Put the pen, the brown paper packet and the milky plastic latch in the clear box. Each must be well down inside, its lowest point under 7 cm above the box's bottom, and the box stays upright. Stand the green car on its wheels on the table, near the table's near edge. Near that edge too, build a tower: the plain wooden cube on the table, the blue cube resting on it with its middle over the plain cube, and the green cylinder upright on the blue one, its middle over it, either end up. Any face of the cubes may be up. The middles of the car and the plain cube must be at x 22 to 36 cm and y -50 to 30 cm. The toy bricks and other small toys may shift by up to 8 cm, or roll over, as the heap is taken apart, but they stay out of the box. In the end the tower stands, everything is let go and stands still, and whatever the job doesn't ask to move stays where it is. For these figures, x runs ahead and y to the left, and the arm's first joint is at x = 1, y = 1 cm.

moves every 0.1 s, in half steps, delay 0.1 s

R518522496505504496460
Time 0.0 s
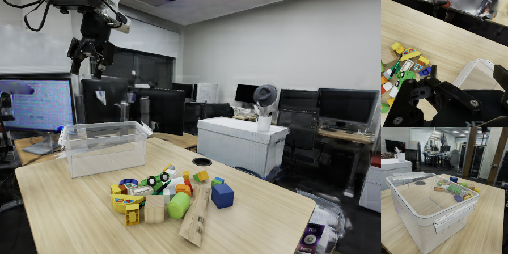C514 R422503386481595477408492539088e358438313

R536542493508508493460
R565578486514514487460
R584602476519518483460
R600622468522522480461
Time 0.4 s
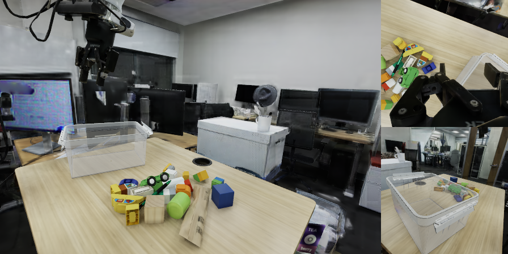C514 R430511387485597483410493543056e358438312

R605630462524524477470
R606630460525524475480
R606628460525522475489
R608626461525522475500
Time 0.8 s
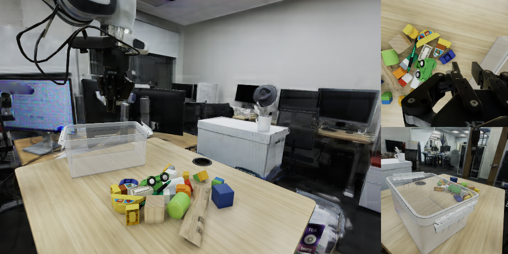C514 R447530383495600497416497554026e360438312

R612626463525522475500
R611622468524522477500
R611616472526520478500
R602602476524518481500
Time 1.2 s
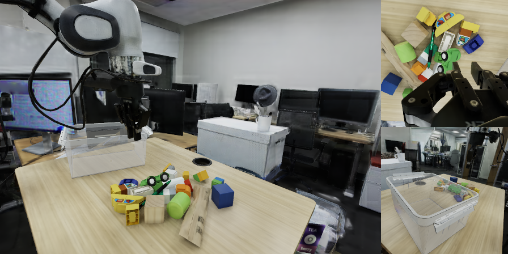C514 R464548379508599509422501563026e365438315

R595588477520516484500
R577568481517514486500
R564552483513510489500
R541530488508506490500
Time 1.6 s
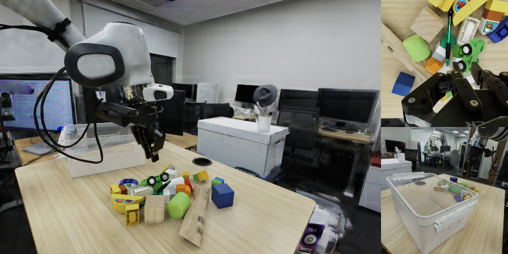C514 R476560376516597517428500569026e372440320

R524514493506502494500
R514500496
R508494498
R507494495
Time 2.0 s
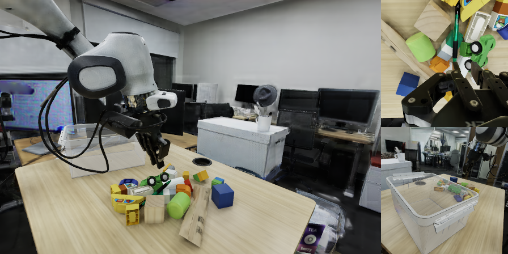C514 R478563376518597518429500570026e375441323

R507494495
R505496496
R503496495
hold
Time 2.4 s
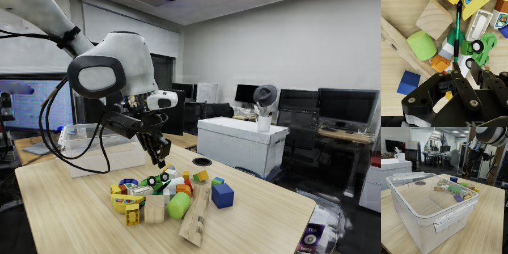C514 R479562375519596519428500570026e375441323

hold
hold
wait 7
R496502500
R496502500
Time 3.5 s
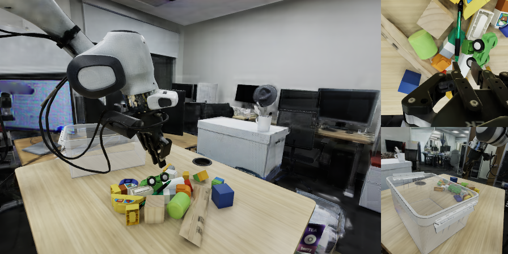C514 R479562375519596519428500570026e375441323

R496502500
R496502500
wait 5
R506524506497500501500
R511550509
R517572514496500503500
R525590516
R531594519
